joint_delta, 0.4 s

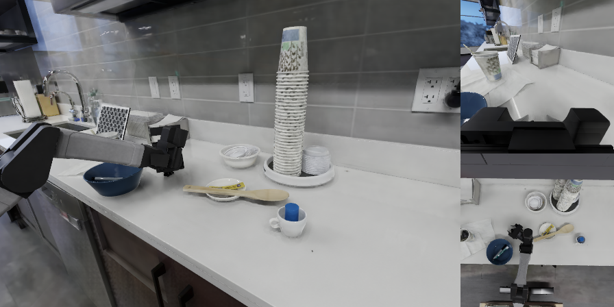R joints -5 145 119 0 -61 -22, 630 83 29, 52 83 -22, 84 -53 -2, 39. Camera 159 -575 356, 73 58 -35, 60 -80 -6

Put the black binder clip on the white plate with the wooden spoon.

R500502500495499501501
